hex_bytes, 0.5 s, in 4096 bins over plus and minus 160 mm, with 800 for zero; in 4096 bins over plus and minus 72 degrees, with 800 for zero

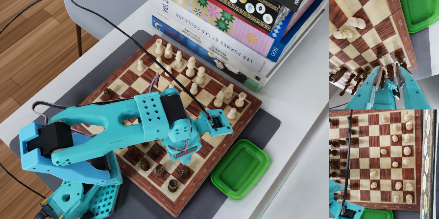R 25 468 154, 8 100 5, 37 1 -93, 18. Camera 548, -1 89 45, 100 1 0

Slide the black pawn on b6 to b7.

82F77F85880B7FA73FCE4
